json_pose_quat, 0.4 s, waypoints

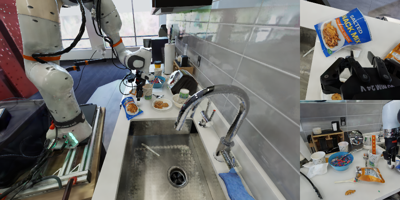R 356 243 227, -26 -4 -97, -1 100 -4, 46. Camera 301 -528 715, 15 82 -55, 98 -21 -4
{"arm": {"position": [0.356, 0.243, 0.227], "rotation": [0.129, 0.002, -0.991, 0.018], "gripper": 0.046}}

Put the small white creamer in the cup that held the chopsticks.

{"arm": {"position": [0.348, 0.233, 0.187], "rotation": [0.113, -0.008, -0.994, -0.004]}}
